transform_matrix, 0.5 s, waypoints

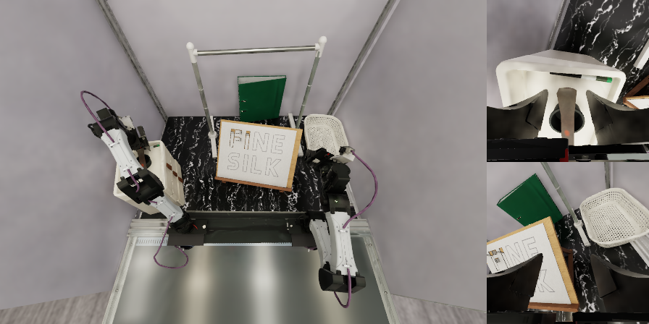R 256 -318 285, 98 -12 -14, -17 -89 -42, 85. L 305 510 267, 39 16 -90, 41 -91 1, 69. Camera -175 0 959, 51 2 -86, 0 -100 -2
right matrix: 0.073 -0.165 0.984 0.256 -0.436 -0.892 -0.118 -0.318 0.897 -0.420 -0.138 0.285; gripper: 0.085
left matrix: 0.824 0.407 0.395 0.305 0.372 -0.913 0.165 0.510 0.428 0.011 -0.904 0.267; gripper: 0.069

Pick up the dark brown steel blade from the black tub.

right matrix: 0.073 -0.165 0.984 0.256 -0.436 -0.892 -0.118 -0.318 0.897 -0.420 -0.137 0.285
left gripper: 0.000
